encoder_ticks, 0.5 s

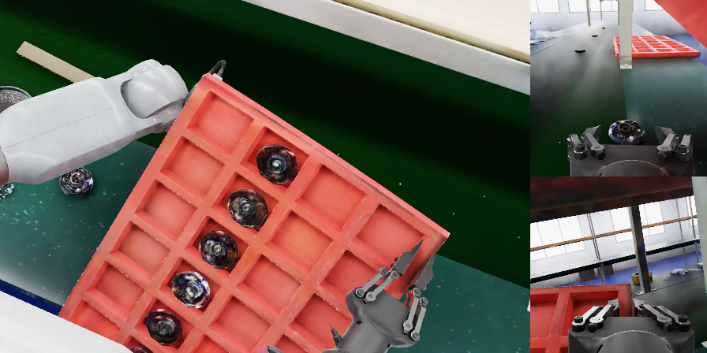R joints 72 -76 -155 120 18 19 23, 384 -285 192, 97 -21 -8, -23 -95 -20, 19. L joints 27 -76 19 -48 -13 -13 59, 471 -120 24, -3 -93 -36, -100 3 0, 79. Camera 38 -222 984, 41 17 -90, 39 -92 0
2866,1183,284,3419,2251,2259,2307,19,2356,1178,2269,1499,1901,1895,2716,79

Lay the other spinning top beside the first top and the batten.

2869,1186,286,3419,2251,2261,2304,0,2341,1136,2281,1570,1908,1863,2708,67
